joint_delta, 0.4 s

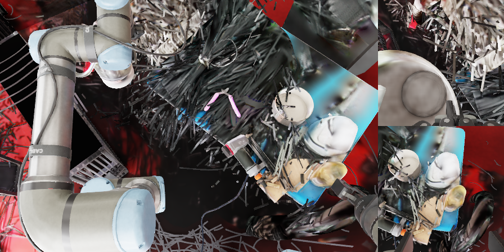R joints -72 -54 -112 -77 84 14, 372 -323 919, 48 2 -87, 3 -100 -1, 87. L joints -53 -78 -103 -77 95 -13, 437 454 844, 15 21 -97, 77 -64 -2, 3. Camera 78 -17 1697, 26 17 -95, 54 -84 0

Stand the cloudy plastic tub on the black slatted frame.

L753668308529490553497
